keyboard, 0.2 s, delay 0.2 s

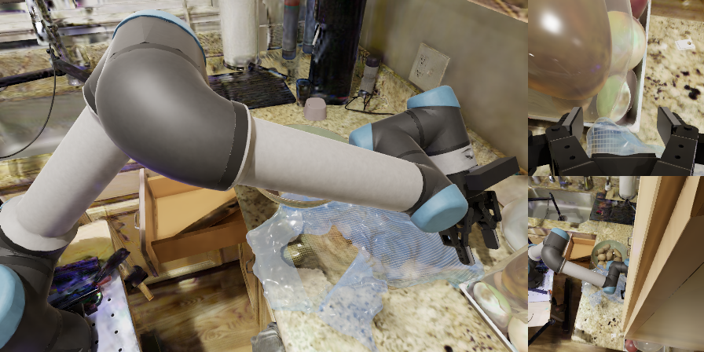R 393 490 307, 34 71 -62, -88 0 -47, 62. Camera 606, 0 70 71, 100 0 0

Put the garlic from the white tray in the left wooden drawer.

> d6 f8 s7 e2
